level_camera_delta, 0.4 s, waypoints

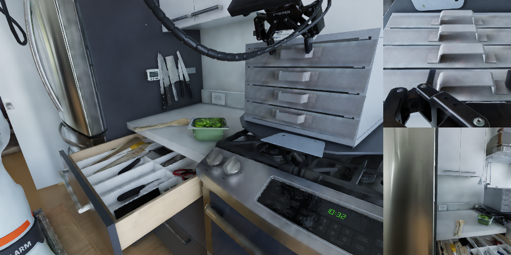R 248 8 532, 37 88 30, -60 -2 80, 88. Camera 339, -2 33 94, 100 7 0

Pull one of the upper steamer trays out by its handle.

R519502508498500499501
